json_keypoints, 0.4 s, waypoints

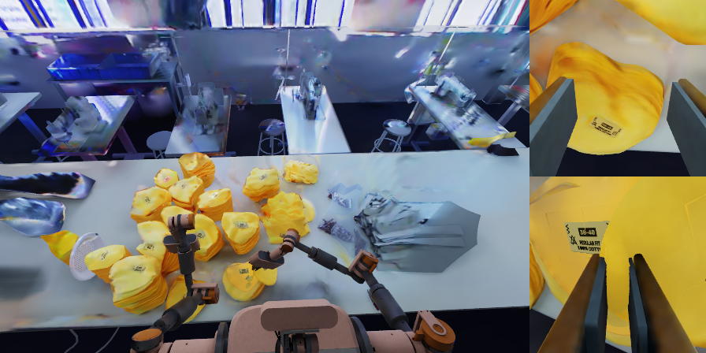R 401 104 133, 4 51 -86, -2 -86 -51, 8. L 443 427 222, -2 1 -100, 4 -100 -1, 43. Camera -68 76 1349, 67 -3 -74, -4 -100 0
{"right": {"points": [395.5, 42.6, 236.2, 401.1, 115.7, 140.2, 400.5, 91.3, 125.8]}, "left": {"points": [444.4, 425.8, 341.5, 443.8, 395.0, 221.3, 441.3, 458.2, 221.8]}}

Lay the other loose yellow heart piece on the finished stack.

{"right": {"points": [367.1, 145.8, 199.2, 379.8, 231.9, 116.0, 378.5, 217.0, 102.7]}, "left": {"points": [444.5, 425.6, 341.6, 443.8, 395.5, 221.4, 441.5, 457.6, 221.9]}}
